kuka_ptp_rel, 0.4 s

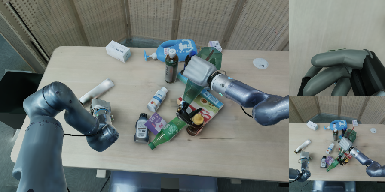R joints 76 -63 -5 -106 -49 48 -63, 469 -98 234, 10 -5 -99, 47 88 0, 75, tips -47 76 126, -59 140 132, -60 81 85, -70 68 75, -75 71 47. L joints -68 -94 5 -90 -15 73 59, 358 306 27, -27 18 -95, 94 25 -22, 55, tips -10 85 126, 3 133 140, 8 93 80, 28 73 79, 49 83 86. Camera 26 26 850, 50 10 -86, 9 -99 -6

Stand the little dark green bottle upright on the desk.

R: GRIP(51.9)
L: PTP_REL {A1 -8.02, A2 -12.85, A3 -4.88, A4 18.87, A5 -18.58, A6 6.19, A7 14.33}
L: GRIP(60.9)
